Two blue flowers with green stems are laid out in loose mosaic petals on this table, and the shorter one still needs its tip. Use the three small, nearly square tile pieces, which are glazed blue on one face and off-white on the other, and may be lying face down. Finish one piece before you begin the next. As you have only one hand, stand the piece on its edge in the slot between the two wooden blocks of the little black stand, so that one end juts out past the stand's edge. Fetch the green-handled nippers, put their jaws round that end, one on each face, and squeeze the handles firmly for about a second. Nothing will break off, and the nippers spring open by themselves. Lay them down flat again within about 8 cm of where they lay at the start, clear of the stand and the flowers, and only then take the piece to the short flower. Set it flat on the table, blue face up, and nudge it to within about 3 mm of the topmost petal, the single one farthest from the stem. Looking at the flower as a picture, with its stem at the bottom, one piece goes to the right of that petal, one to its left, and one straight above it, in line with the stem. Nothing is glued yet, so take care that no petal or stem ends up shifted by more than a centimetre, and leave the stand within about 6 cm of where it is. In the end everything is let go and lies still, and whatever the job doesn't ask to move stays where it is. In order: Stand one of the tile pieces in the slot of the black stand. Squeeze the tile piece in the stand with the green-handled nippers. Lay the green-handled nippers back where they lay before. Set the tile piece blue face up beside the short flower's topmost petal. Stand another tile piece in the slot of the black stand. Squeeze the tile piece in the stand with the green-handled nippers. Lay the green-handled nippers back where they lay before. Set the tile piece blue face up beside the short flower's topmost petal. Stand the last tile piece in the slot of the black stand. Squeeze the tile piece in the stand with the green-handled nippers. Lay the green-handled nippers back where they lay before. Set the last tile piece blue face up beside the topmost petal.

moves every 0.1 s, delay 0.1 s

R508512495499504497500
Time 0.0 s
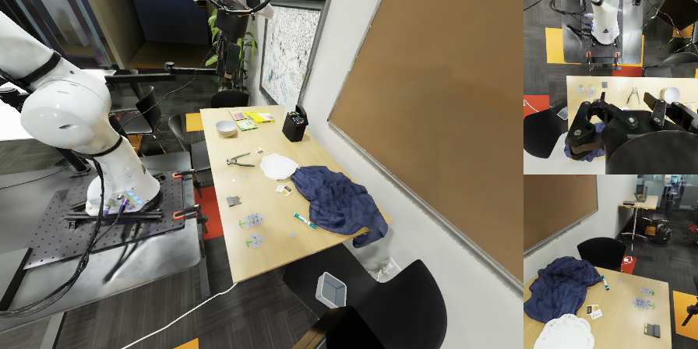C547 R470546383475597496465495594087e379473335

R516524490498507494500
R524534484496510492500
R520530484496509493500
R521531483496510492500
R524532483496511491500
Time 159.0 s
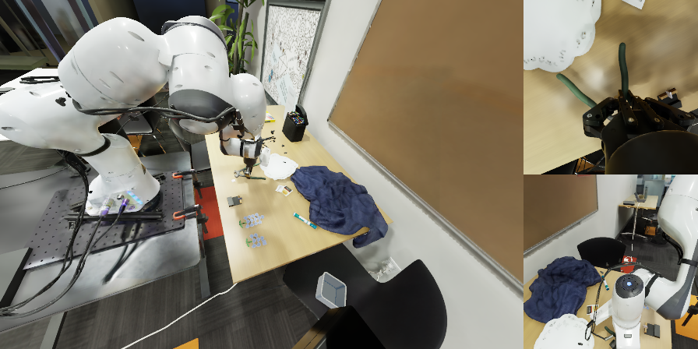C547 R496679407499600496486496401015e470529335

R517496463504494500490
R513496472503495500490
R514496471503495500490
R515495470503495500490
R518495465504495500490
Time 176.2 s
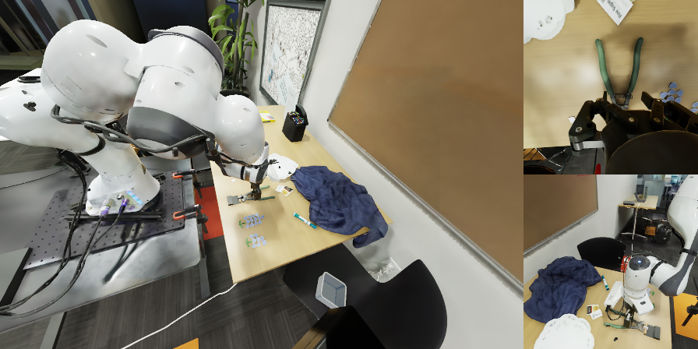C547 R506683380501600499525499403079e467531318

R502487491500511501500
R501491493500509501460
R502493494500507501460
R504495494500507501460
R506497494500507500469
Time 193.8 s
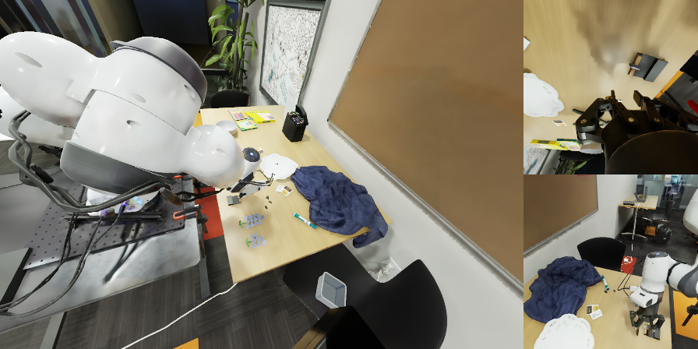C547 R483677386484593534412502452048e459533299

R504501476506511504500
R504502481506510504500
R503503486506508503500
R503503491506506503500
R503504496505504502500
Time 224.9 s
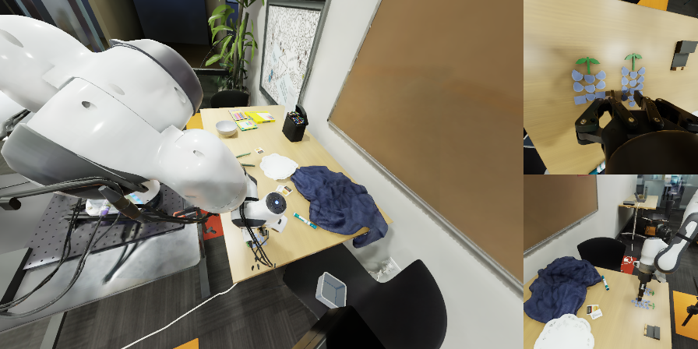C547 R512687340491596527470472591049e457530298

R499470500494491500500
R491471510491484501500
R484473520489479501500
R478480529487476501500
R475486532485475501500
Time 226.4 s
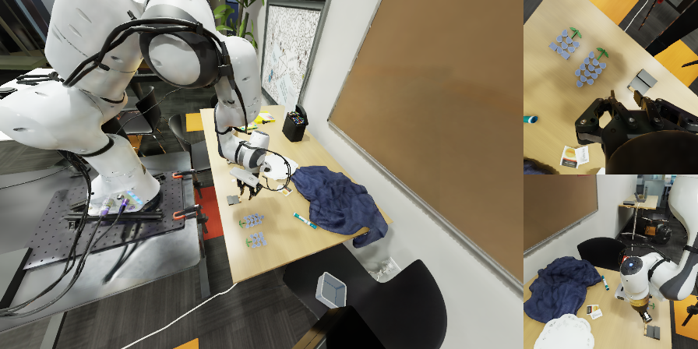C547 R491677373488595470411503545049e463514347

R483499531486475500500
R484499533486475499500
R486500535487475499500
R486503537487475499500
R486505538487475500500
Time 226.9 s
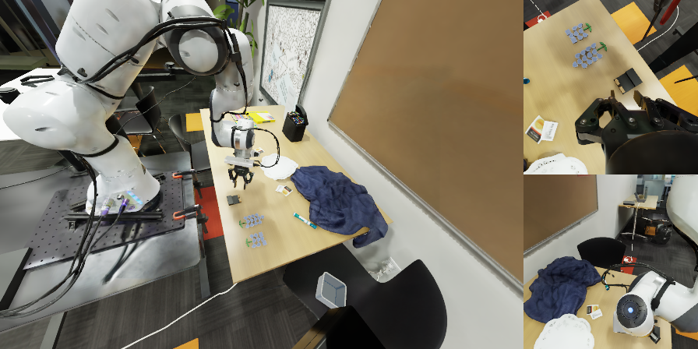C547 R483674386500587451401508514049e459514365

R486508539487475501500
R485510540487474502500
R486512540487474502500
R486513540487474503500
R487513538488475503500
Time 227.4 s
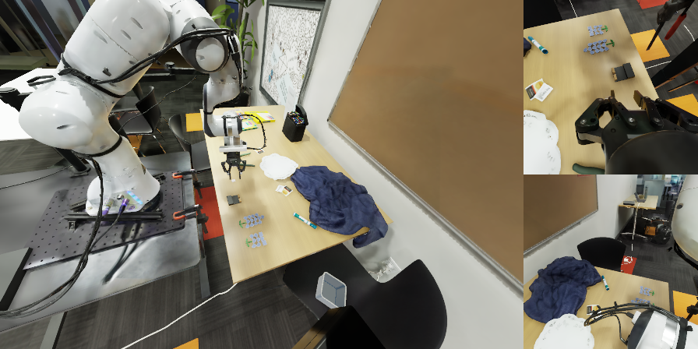C547 R475672399517577438402508482049e454518380

R492513530491481503500
R495514525492484502500
R497514521493486503500
R498514520494487503500
R497514519495488503500
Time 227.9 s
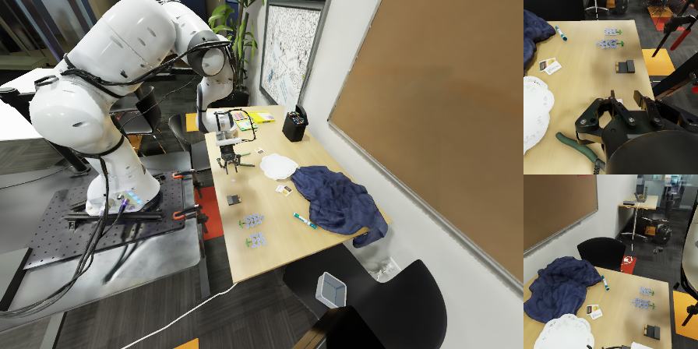C547 R470673408529570435408503462049e450523391

R498514516496490502500
R499515513497492502500
R500517511498494502500
R501519509498495502500
R501520509499496502500
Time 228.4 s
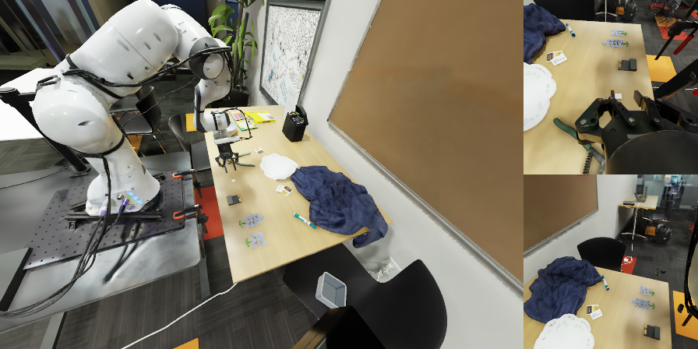C547 R469674412534567434411501455049e448526395

R501520508499496502500
R501517507499496502500
R502515505500497502500
R503512505500497502500
R503511504
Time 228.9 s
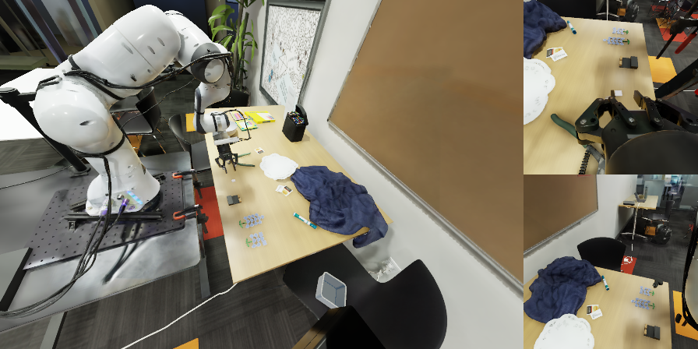C547 R468676413535567434411500454049e448529396

R503511504
R503511503
R502510503
R500508502
R500505501
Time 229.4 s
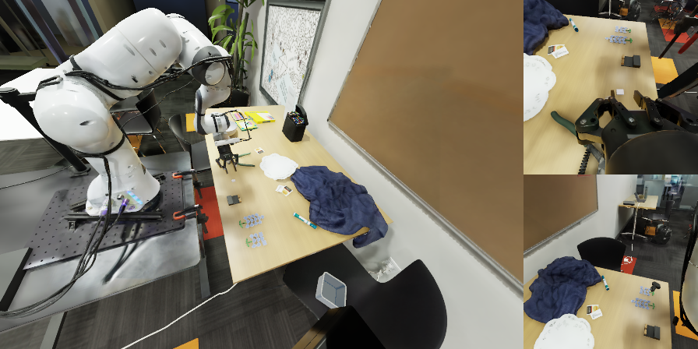C547 R469679414536567435413500451049e448531396

hold
hold
hold
R500498499
R500498499
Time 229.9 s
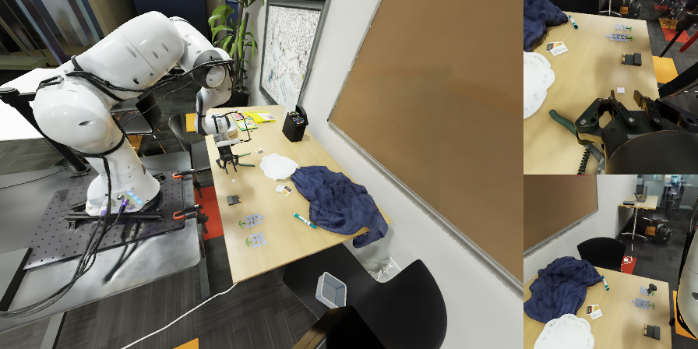C547 R469680414535567435412499452049e449532396

R499498499
R499498499
hold
hold
hold
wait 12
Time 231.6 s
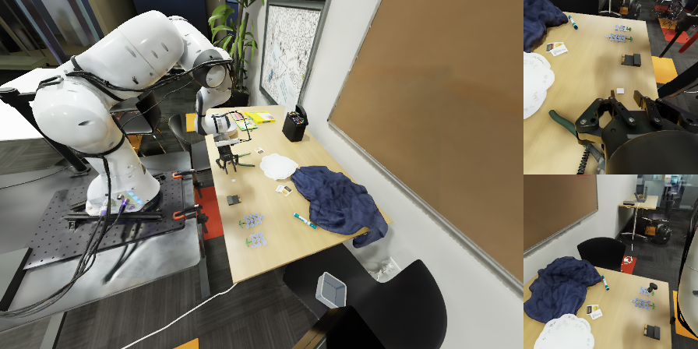C547 R469679414535567435413499451049e449531396

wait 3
R503505495
R506509490
R509513486
R509516485
R506517488
R503518492
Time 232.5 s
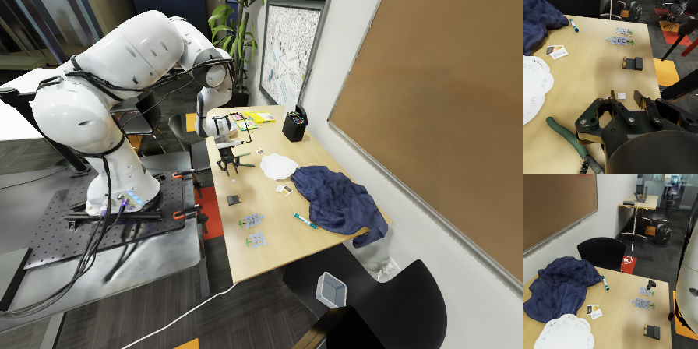C547 R472680409537566434413499451049e450532395

R501519495502500501500
R500519497
R499519498
R498520499
R498520501
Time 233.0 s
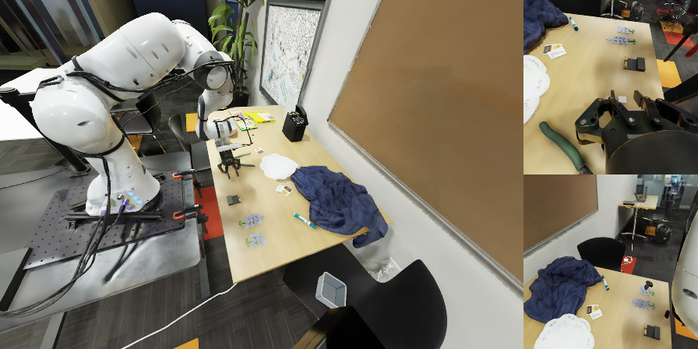C547 R473683407537566434414499450049e451533395

R499520502
R500518503
R501516504
R501515505
R501514505
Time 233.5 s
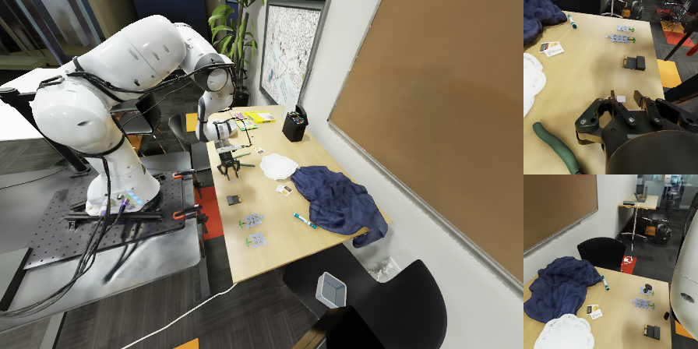C547 R472685407537566435414498450049e451535395

R501512504
R500509502
R500505501
hold
hold
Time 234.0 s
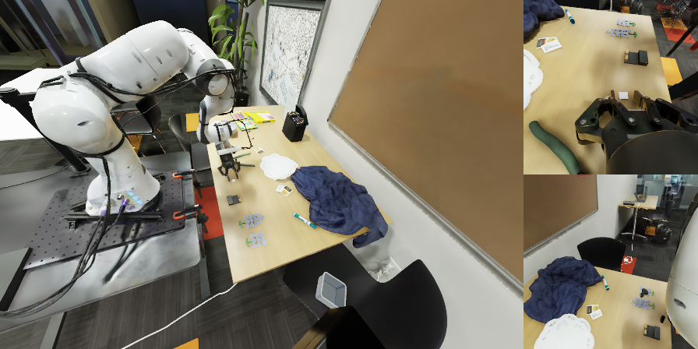C547 R472688408536567435413499451049e451537395

hold
hold
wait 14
R500498500500500500460
R500499500500500500460
R500499500500500500460
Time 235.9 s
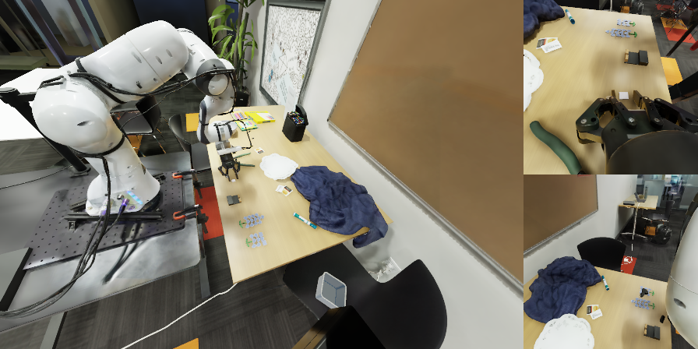C547 R473688408536567435413499451032e451537395

R499500500500500500462
R499500500500500500472
R500501500500500500479
R500500500500500500479
R500500500500500500479
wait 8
R500493500501500501490
R500485500502500502490
R500479500508501506490
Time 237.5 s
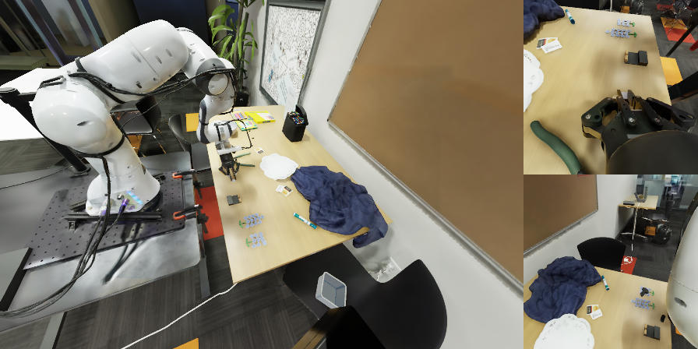C547 R472687408536568436413499451020e452534393

R500474500514502510490
R502472495518502513490
R504471489520502515490
R505476481521502515490
R505481476521502515490
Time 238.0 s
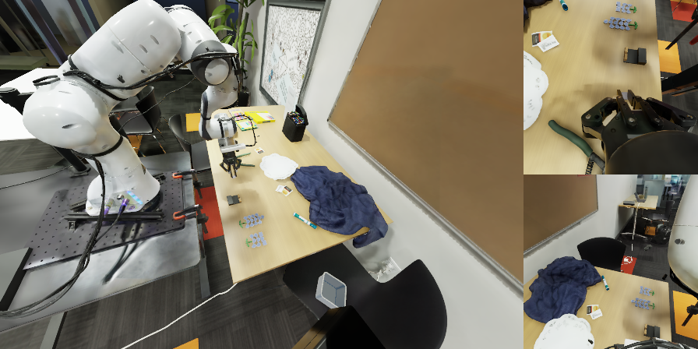C547 R474679407520586453411496454020e458522377

R505488474521502515490
R505493474522502514490
R506495476522503514490
R507497477523503513490
R509498477523503512490
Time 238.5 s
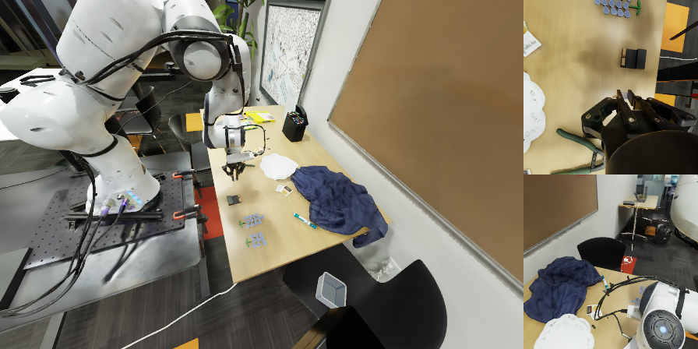C547 R476677398503597477410492457020e462515355

R510498478524503511490
R510499478524503510490
R510500479524504510490
R509502481525504510490
R509504484526504510490
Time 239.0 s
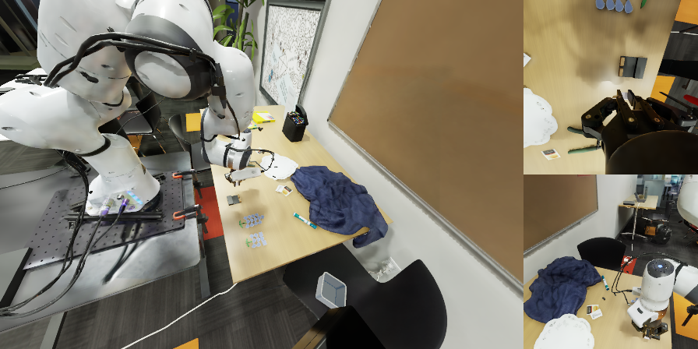C547 R480675387490599506409493459020e462516328

R510506486528504509490
R511506487529504509490
R511507489530504508490
R511508489530504508490
R512512491531503507490
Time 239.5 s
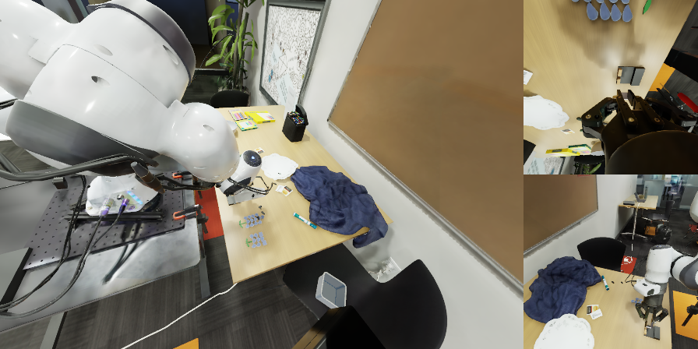C547 R482674377480591536408495462020e453528296

R514515495530503507490
R514515501524502505490
R513518508519502504490
R511519513514501503490
R509516513510500503490
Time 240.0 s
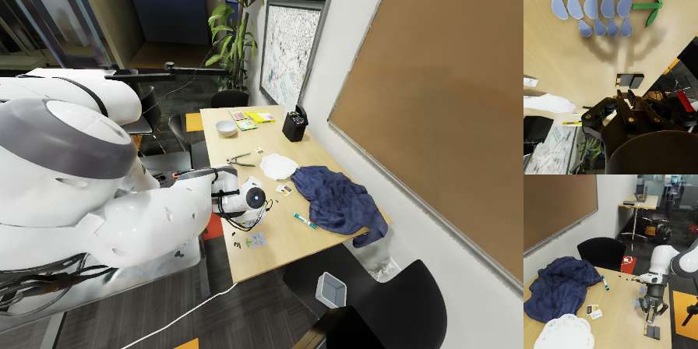C547 R484677373478578559406499465020e440546276

R507516511507499502490
R506515508504499502490
R505514505503499502490
R503516503502499502490
R503517503502499502490
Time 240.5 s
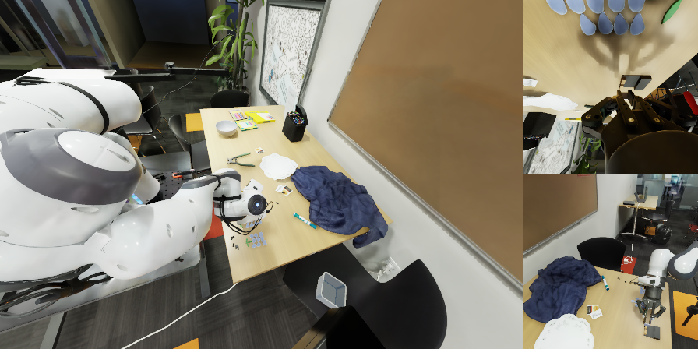C547 R486680375477575562406501465020e439552274

R502518503502499502490
R501517502502498502490
R500516502502498502490e509510507
R500514502e509508507
R500513502
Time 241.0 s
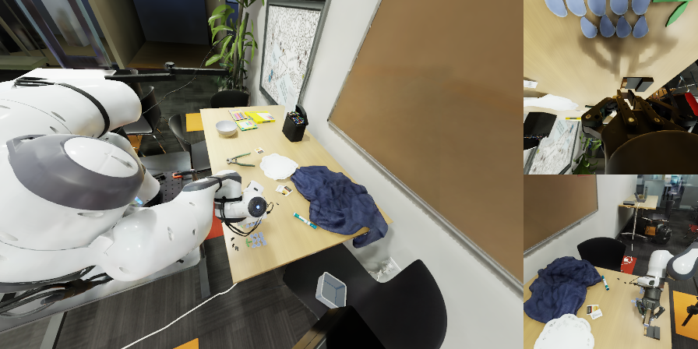C547 R486681375477574563406501465020e439554275

R501512502
R501512502
R501511502
R501508502
R500505501
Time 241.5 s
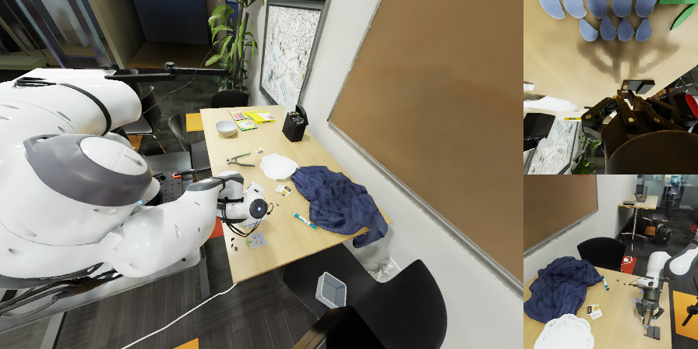C547 R486684375476574563407500464020e441555276

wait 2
R499498499
R499497499
R499497499
R499497499
R499497499
R499497500
R499497500
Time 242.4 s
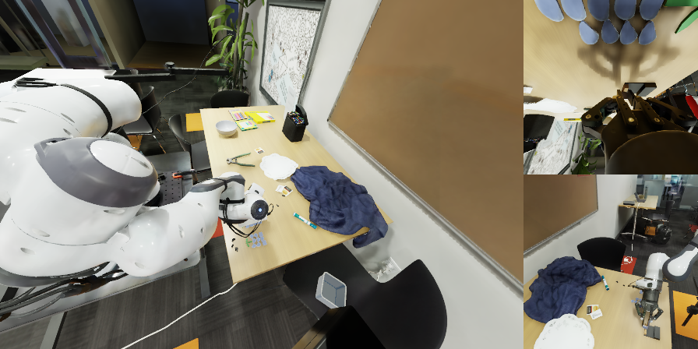C547 R486685375475574563407499464020e441556276

R499497501
R499497501
R499497501
R499498501
hold
hold
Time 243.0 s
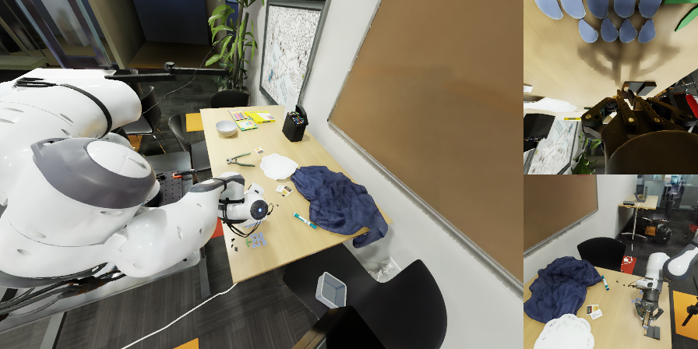C547 R486684376475573563407500464020e441556276

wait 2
R501502499
R500504499499499500490
R500506499
R500507499
R501509499
R501510499
R500512499e508502506
R500513499e509502507
R501513499
R503511500
R505510500
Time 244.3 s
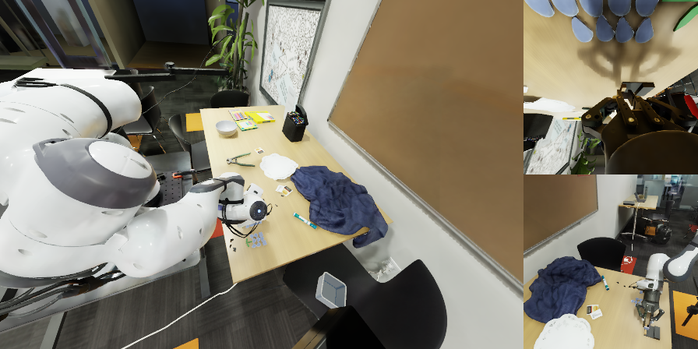C547 R484685376474573564407499463020e441556276

R505510500
R505510500
R505509500
R503507501
R502504501
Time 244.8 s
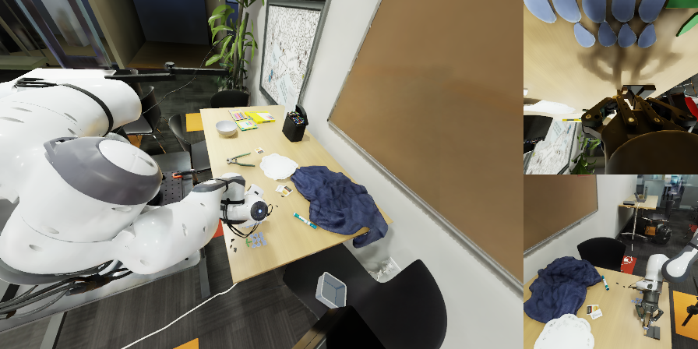C547 R485687375474574562407499463020e443556278

hold
hold
hold
R501501500500501499527
R501501500500501499527
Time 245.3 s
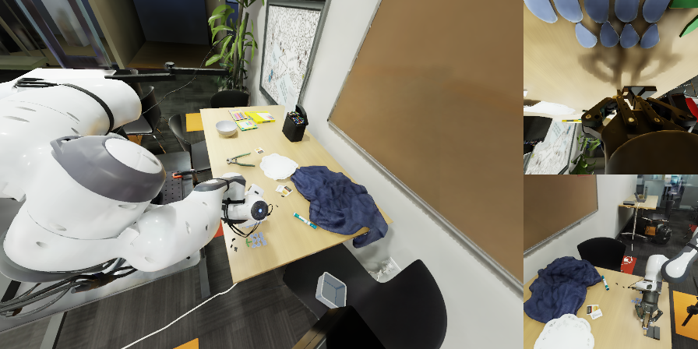C547 R486687376475574562407499463024e443556278

R501501500500501499527
R498501499500500500519
R497500499500500501511
R498499500
R498499500
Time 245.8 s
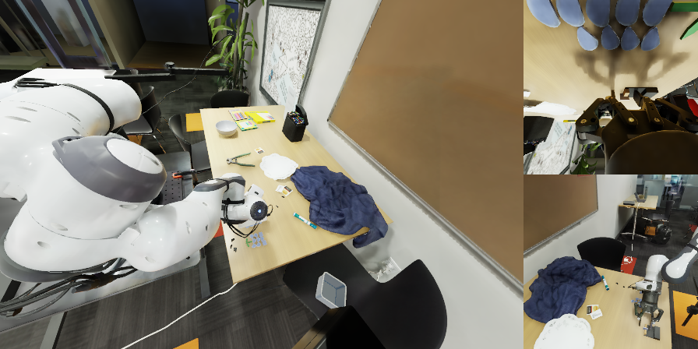C547 R486688375476574563407500464048e443556278

R498499500
R498499500
R498499500
R498499500
R498499500
R498499500
R498494500
R497488500
R497478500
R497468500
R497453498
R497441496
R496433495498500501488
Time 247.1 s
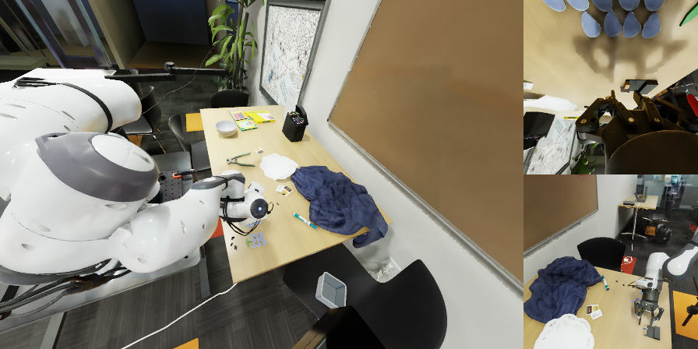C547 R487680377476573564407501464048e441552276

R494429494498500501488
R492429494497500502491
R491430494497500502500
R490450494497500502500
R490469495497500502500
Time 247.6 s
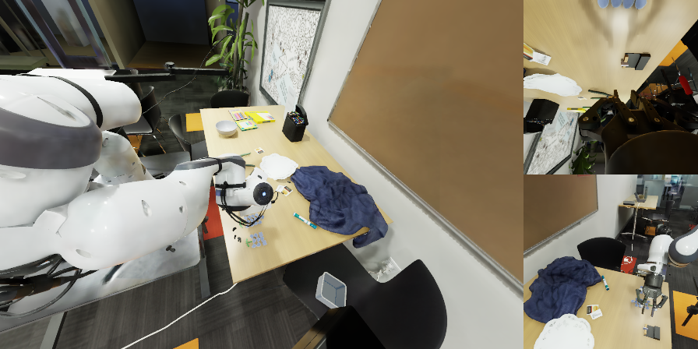C547 R488657376476573564407502463035e435539273

R491485496497500502500
R493491498
R496493499
R497493498
R498493498
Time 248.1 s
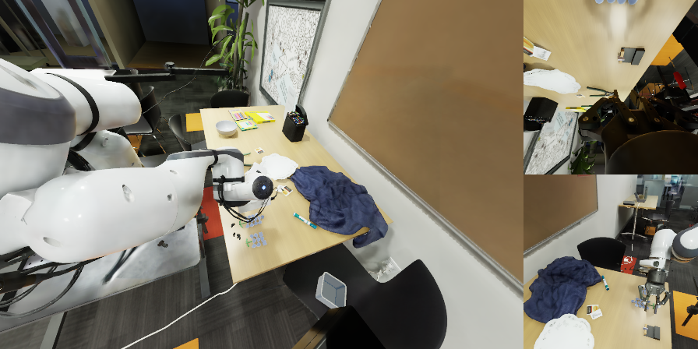C547 R486655376475573563407500463035e433534273

R499494498
R499496498
R499499498
hold
hold
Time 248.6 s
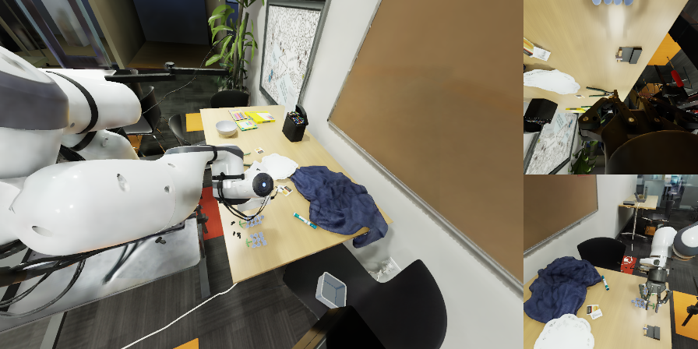C547 R485653375475575562407499463035e432532274

hold
hold
R501501502
R501501502
R501501502
R501501502
R501501502
R501501502
R501501502
R501501501
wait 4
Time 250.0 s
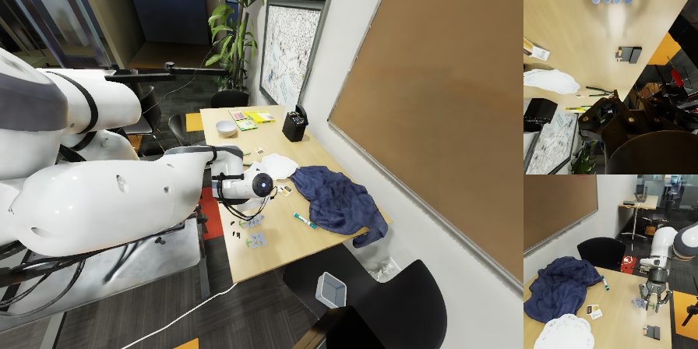C547 R485653376475574562407499463035e434532275

R502501499
R502501499
R500506513498494496500
R498511527495489493500
R498511529494488492500
R498514536492486491500
R499516538490484489500
R501514527491488491500
R501514528489487490500
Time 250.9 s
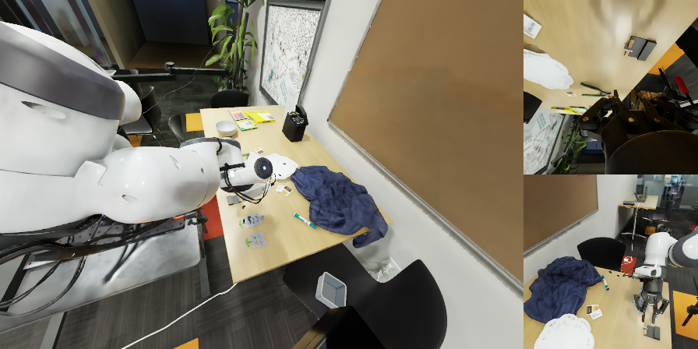C547 R482657390471579554416506447035e445532283

R502514528488485488500
R503511521489488489500
R502511526489487488500
R503512528488485487500
R504510522490488489500
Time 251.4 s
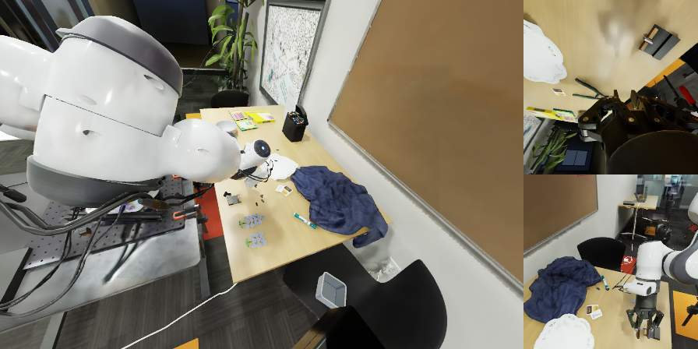C547 R480662402472586542427509432035e457531298

R504510527490487488500
R505511530489485487500
R506508523491488488500
R505509528491487488500
R506509532490486486500
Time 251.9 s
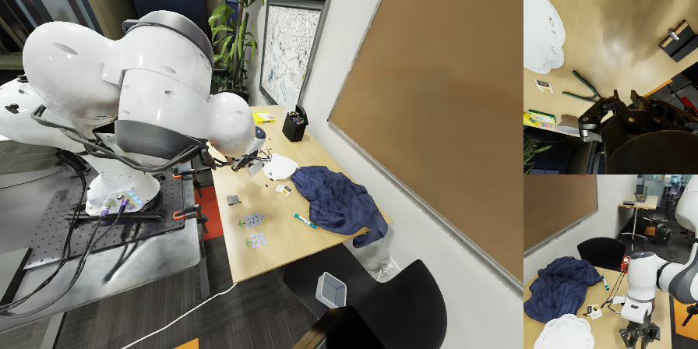C547 R478667414475592528441508419035e466529317

R507507525492488488500
R506508530491487487500e508491555
R507508533491485487500
R507506525492488488500
R506508530491487488500
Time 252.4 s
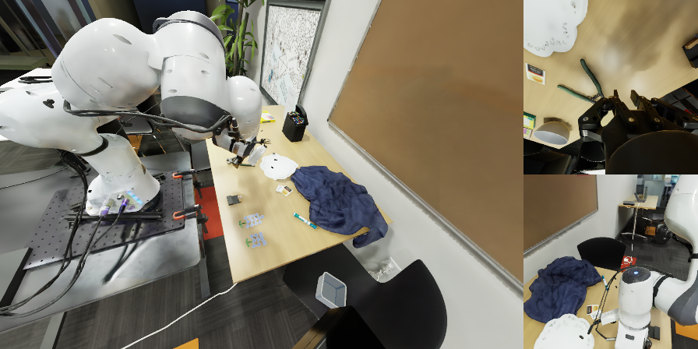C547 R477672427483597516460507409035e469529336

R506510532491487488500
R506509528492488489500
R505509528493489490500
R505509526494490491500
R505509523495492491500
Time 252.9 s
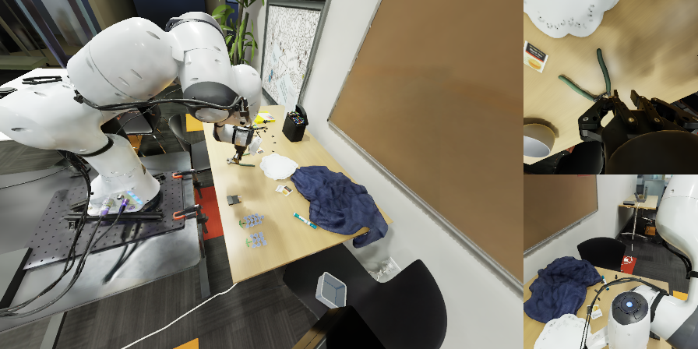C547 R477675436491599506474503403035e469529350

R505509520496493492500
R505508517496494493500
R505507514497496495500
R506507512498497496500
R505508510499498496500
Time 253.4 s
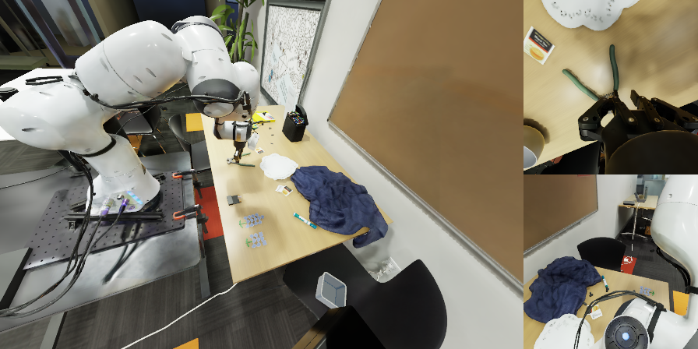C547 R476677442496600501482500402035e469531358

R505509509499498496500
R504509509499498496500
R504506509499498496500
R504504508499499497500
R504501506
